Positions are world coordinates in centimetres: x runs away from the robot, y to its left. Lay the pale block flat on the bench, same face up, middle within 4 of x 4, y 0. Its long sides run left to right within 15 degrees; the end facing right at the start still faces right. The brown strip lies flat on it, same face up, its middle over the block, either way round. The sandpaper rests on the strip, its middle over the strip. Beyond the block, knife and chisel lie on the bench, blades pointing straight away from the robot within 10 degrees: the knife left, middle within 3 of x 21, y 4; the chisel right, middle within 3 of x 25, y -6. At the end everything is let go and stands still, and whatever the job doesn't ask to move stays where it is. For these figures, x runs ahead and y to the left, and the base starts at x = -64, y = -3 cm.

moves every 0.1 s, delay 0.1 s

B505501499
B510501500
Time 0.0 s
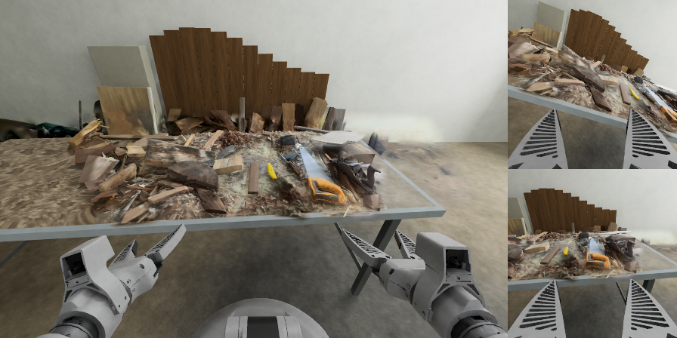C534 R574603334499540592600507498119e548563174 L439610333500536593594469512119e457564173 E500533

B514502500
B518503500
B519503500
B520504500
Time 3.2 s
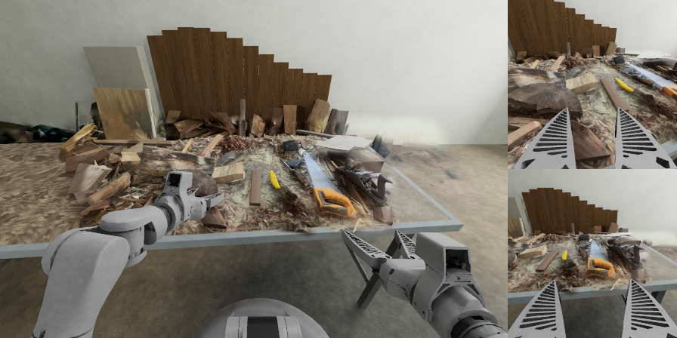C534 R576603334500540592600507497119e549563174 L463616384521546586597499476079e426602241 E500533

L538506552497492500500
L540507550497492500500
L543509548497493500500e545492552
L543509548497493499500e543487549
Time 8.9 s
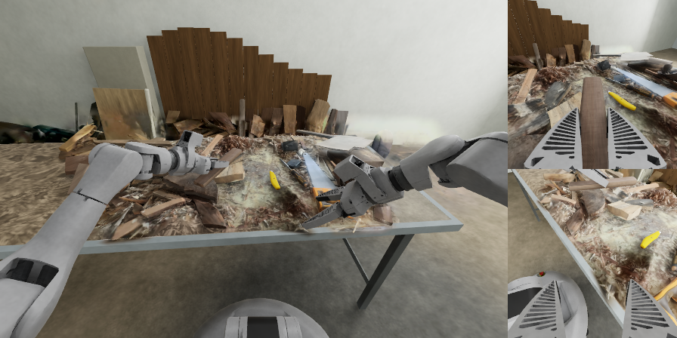C533 R545615368446580527549504587119e620573270 L462608419551548572582498443047e401573280 E500533

R485487532499485494500 L446490475503516500490
R476489532499483494500 L450490477502514500490
R459489537501484494500 L462492482502511500490
R446494539502485493500 L469491489502508500490
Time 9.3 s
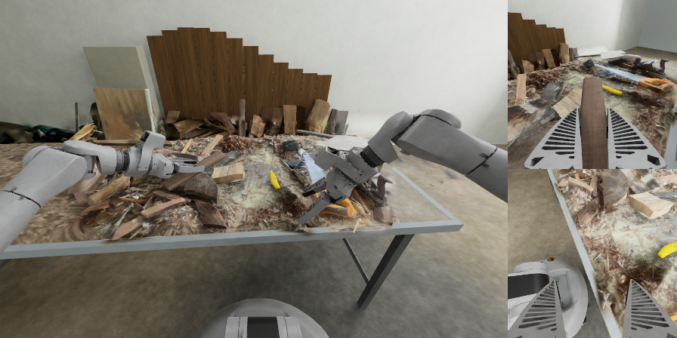C533 R537617378451586511529504596119e612565292 L444605410565545560568499427047e389561274 E500533

R436498531501484492500e449476560 L483493495501505500490
R433499525501483492500e445471554 L494496501
R438494524502485493500 L500497502
R441498517501486493500 L500497501
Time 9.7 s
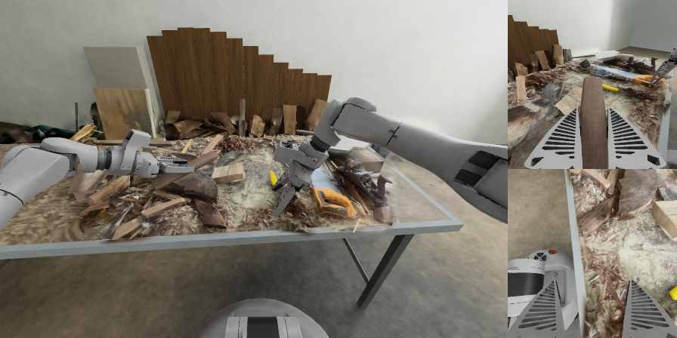C533 R512621388461592501508503600119e592558312 L440604409568545558565499424047e388558274 E500533

R453501510501489495500 L501498500
R463500506501491497500e462480516
R481501502500495498500e481485509
R492494506
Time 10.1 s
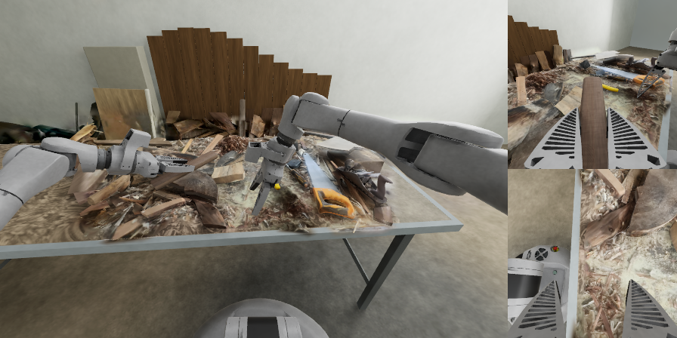C533 R498623391466594496497503600119e577553320 L440603409568545558565500424047e388558274 E500533

R498497502
hold
B506502500
B511503501
B516504501
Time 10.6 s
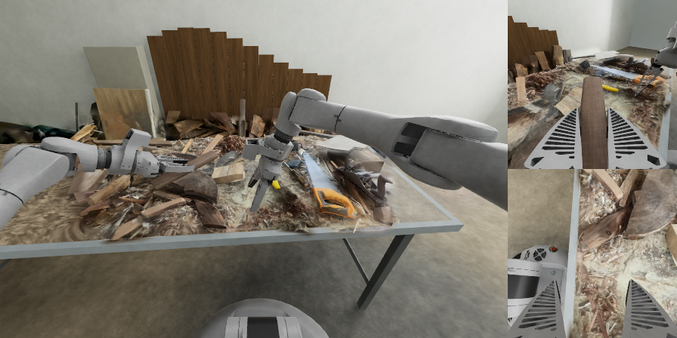C533 R497622392466594497497502600119e575551321 L440603409568545558565500424047e388558275 E500533

B520504501
B521505501
B522505501
B522505502
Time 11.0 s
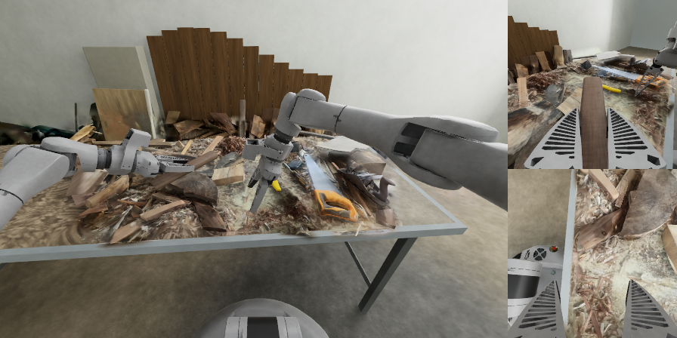C534 R493621390466594497497502600119e570550318 L435602408569545557564500423047e382557273 E500533

B522505502
B521505502
B521504502
B521504502
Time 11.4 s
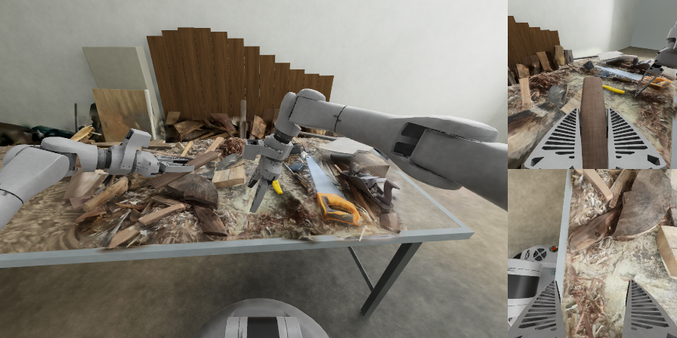C533 R498615393466594497497502600119e576544322 L441597411568545558564500424047e388551277 E500533

B521504502
B522505502
B522505502
B522505502
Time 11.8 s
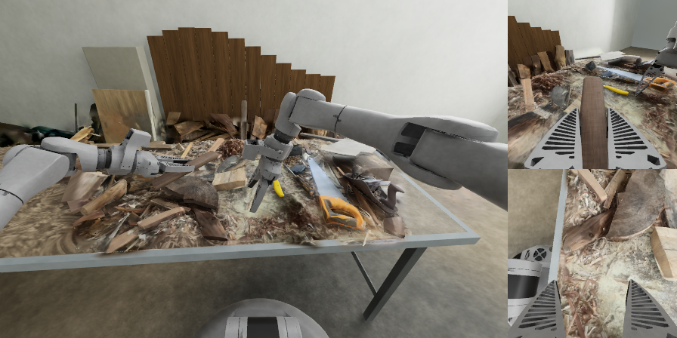C533 R494620392466594497497502600119e571549321 L437601411568545558565500424047e384556276 E500533

B522505502
B521505502
B521505502
B521505502
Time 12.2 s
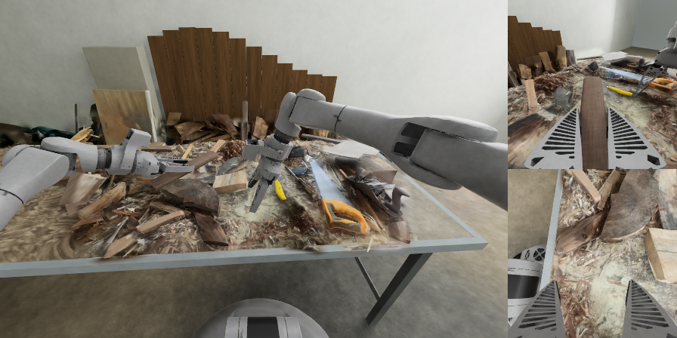C534 R498620393466594497497502600119e575549322 L441601412568545558564500424047e388556277 E500533

B521504502
B522504502
B522504502
B522505502
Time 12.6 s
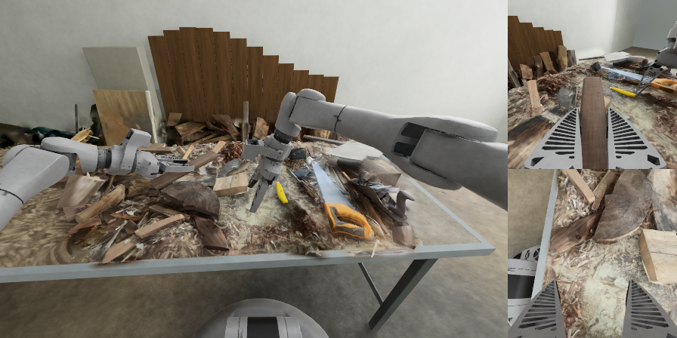C534 R494626389466594497497502600119e571555318 L437607407568545558565500424047e384562273 E500533

B522505502
B521505502
B521505502
B521505502
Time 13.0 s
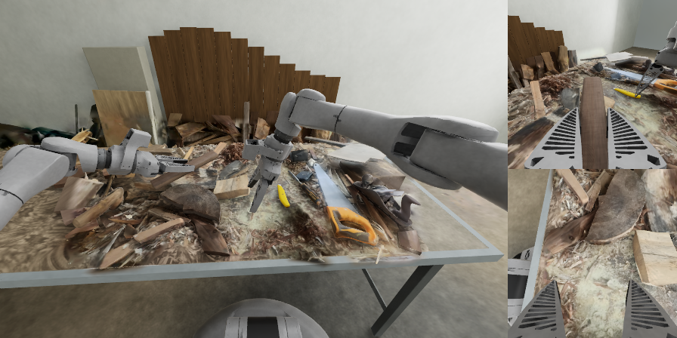C533 R496621393466594496496502600119e574550322 L439602411568545558565500424047e387557276 E500533

B521505502
B522504502
B522504502
B522504502
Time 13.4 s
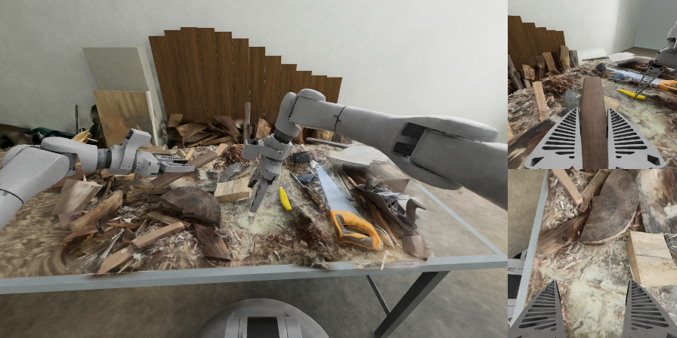C534 R494622392466594496496502600119e572552321 L437604410568545558565500424047e385558275 E500533

B522505502
B522505502
B521505502
B521505502
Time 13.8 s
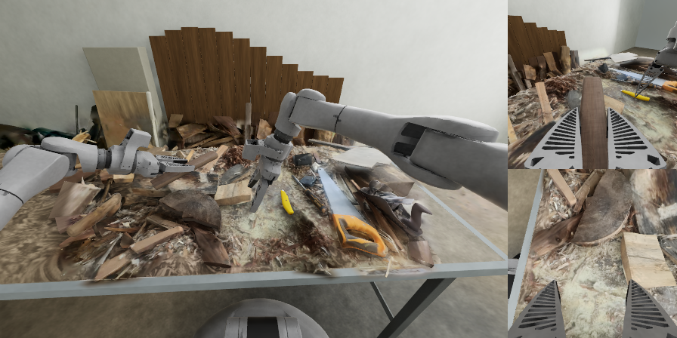C534 R500621395466594497498502600119e576550323 L443603414569545557563500423047e388557280 E500533

B521505502
B521504502
B522504502
B522504502
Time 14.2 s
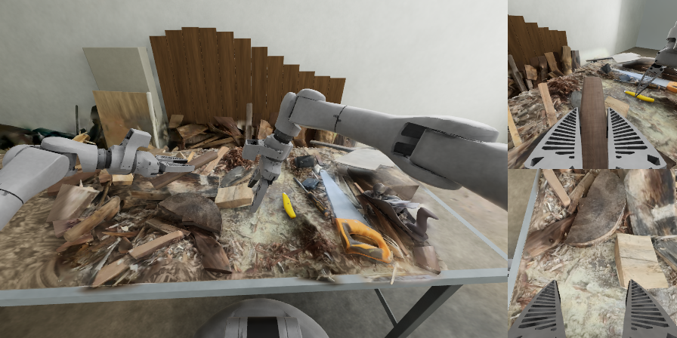C533 R498626393466594497497502600119e575555322 L440607411568545558565500424047e388562276 E500533

B522505503
B522505503
B522505502
B521505502
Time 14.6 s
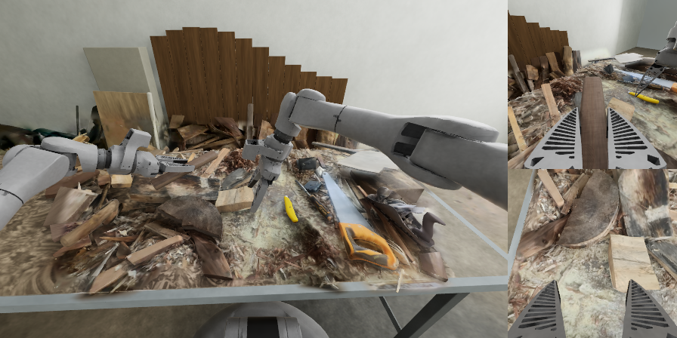C533 R494620394466594497497502600119e572549323 L437601412568545558565500424047e384556277 E500533

B521505502
B521505502
B521504502
B522504502
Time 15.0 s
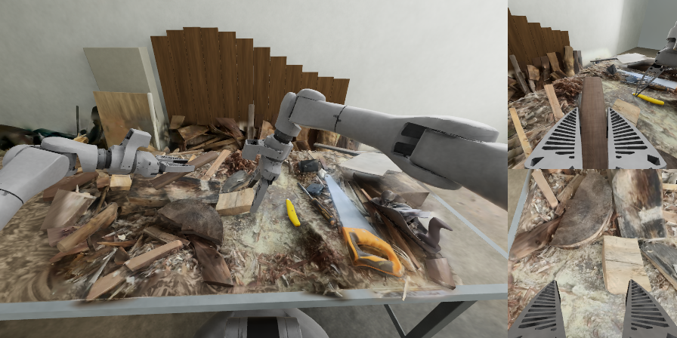C533 R495622394466594497497502600119e573551323 L438603412568545558565500424047e385558277 E500533

B522504502
B522505502
B522505502
B522505502
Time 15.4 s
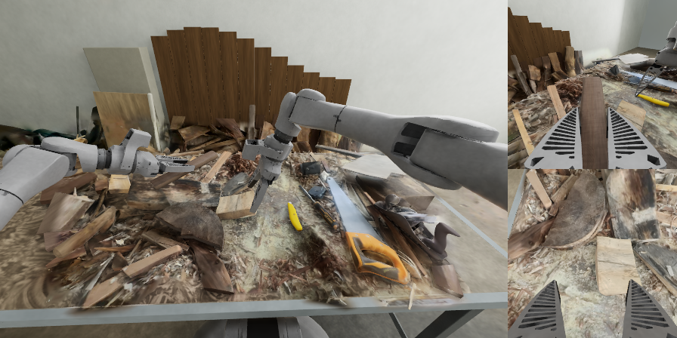C533 R494621391466594497497502600119e572550320 L437603409568545558565500424047e385557274 E500533

B521505502
B521505502
B521504502
B521504502
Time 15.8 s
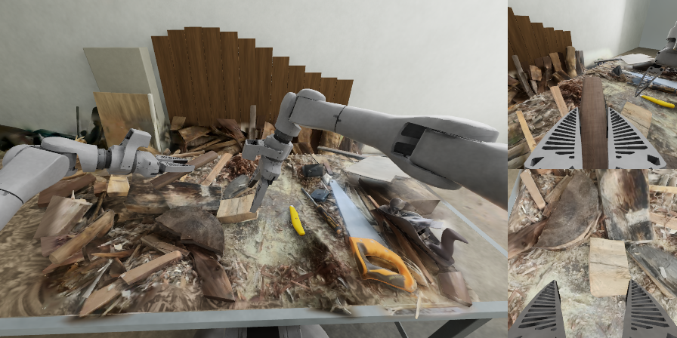C534 R498619390466594497497502600119e575548319 L440600409568545558565500424047e388555274 E500533

B522504502
B522505502
B522505502
B522505502
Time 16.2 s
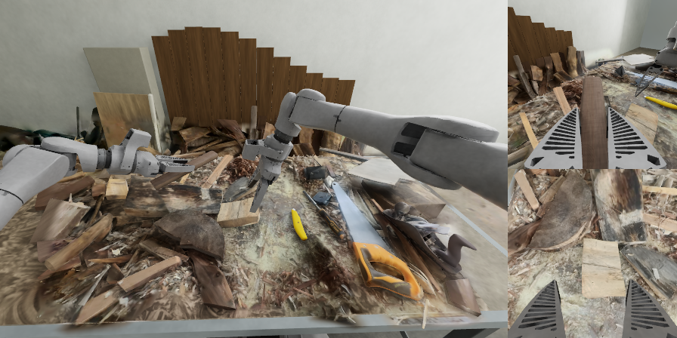C534 R494623396466594497497502600119e572552324 L437604414568545558565500424047e384559279 E500533

B522505502
B517504502
B512503501
B507502501
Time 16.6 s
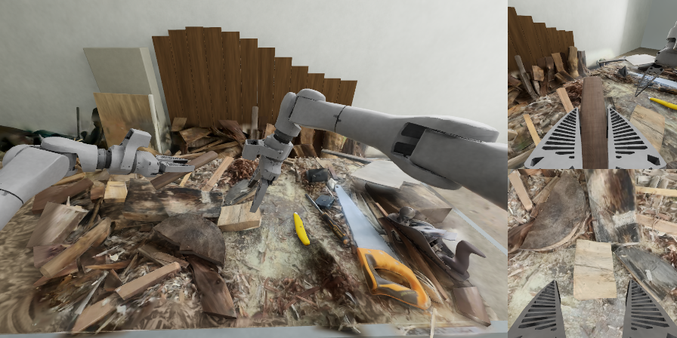C534 R496620389466594497497502600119e574550318 L439602407568545558565500424047e387556272 E500533

hold
hold
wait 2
R495510499
R490520498
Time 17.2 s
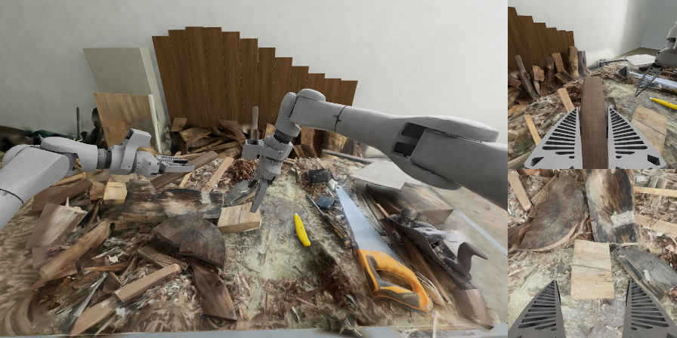C534 R495621389466594497497502600119e573550318 L439602407568545558565500424047e387556272 E500533

R487530496499499500500
R486533496e487506499
R487531496e489504499
R489522501
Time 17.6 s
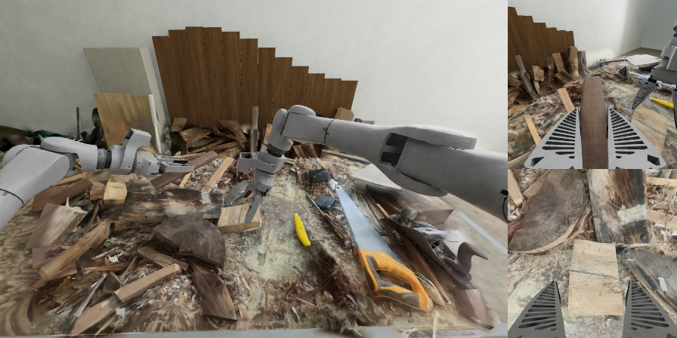C534 R491633387466594495496504600119e569553317 L439602407568545558565500424047e387556272 E500533

R491519500
R492519497
R495514499
R497511499
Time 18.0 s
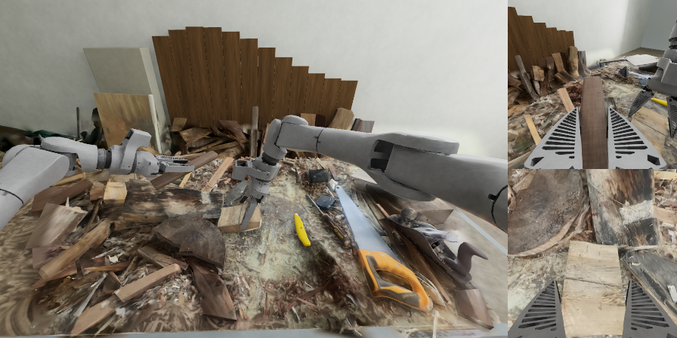C534 R487640387466594495496503600119e565555317 L439602407568545558565500424047e387556272 E500533

R499507500e499497501
R501504500e501496502
R501498501
hold
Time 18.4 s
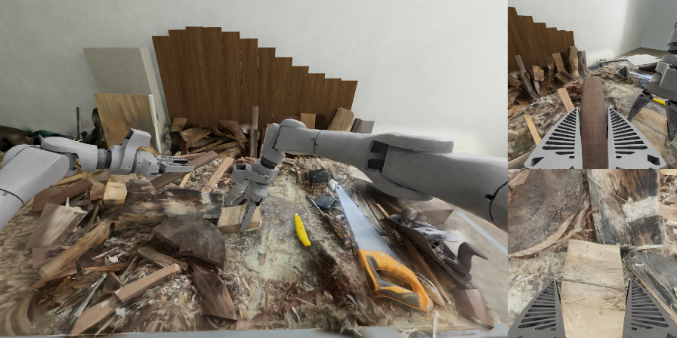C534 R486642387466594496496503600119e564555317 L439602407568545558565500424047e387556272 E500533

hold
hold
R500500500500499500460
R500500500500499500460
R500500499500500500460
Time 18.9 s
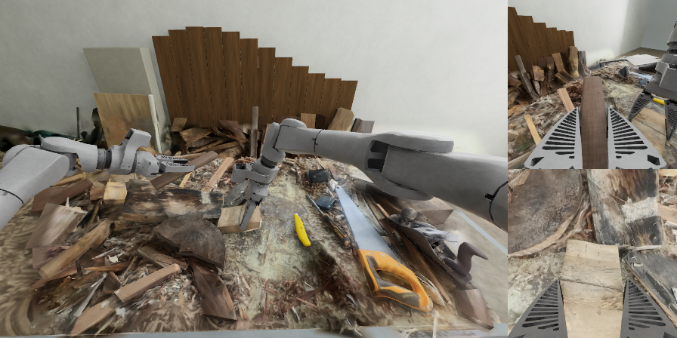C534 R486641388466594496495503600109e564555317 L439602407568545558565500424047e387556272 E500533

R500500499500500500460
R501501500500500500460
R501494501
R500487500
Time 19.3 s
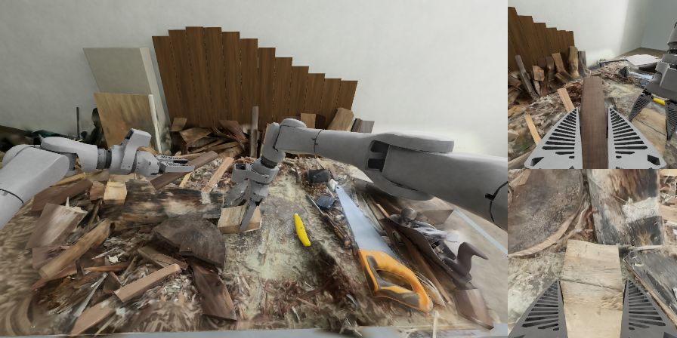C534 R487641387466594495495503600109e565554317 L439602407568545558565500424047e387556272 E500533

R505476499
R510469498
R527474493501504500490
R542483488501507500490
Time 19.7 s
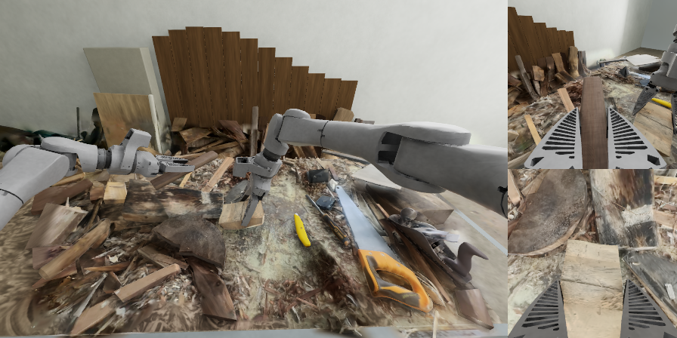C534 R491632385466594496496503600109e575551316 L439602407568545558565500424047e387556272 E500533

R550494476500509500490e565495484
R549500466500510500490e565499475
R541503459500509499490
R528503456500508500490
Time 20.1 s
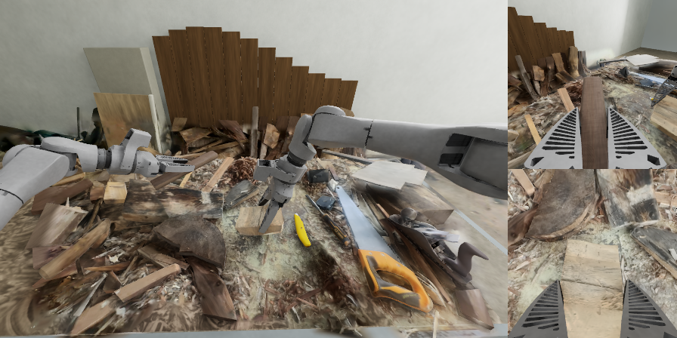C534 R509631372466594500508503600109e596551310 L439602407568545558565500424047e387556272 E500533

R520506457500507500490
R517507460500507500490
R512512467500505500490
R510518474
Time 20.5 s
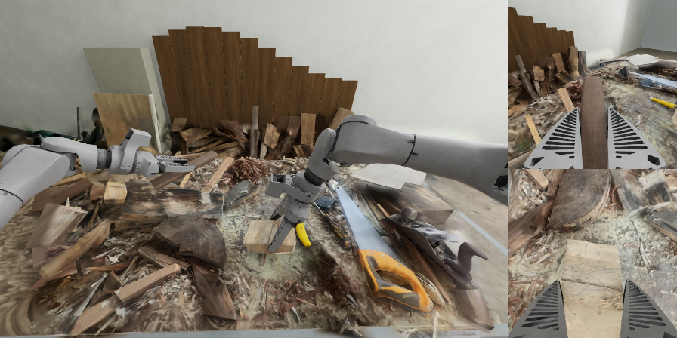C534 R515633357466594504517502599109e607555300 L439602407568545558565500424047e387556272 E500533

R506519485
R503517494
R500513499
R501510500
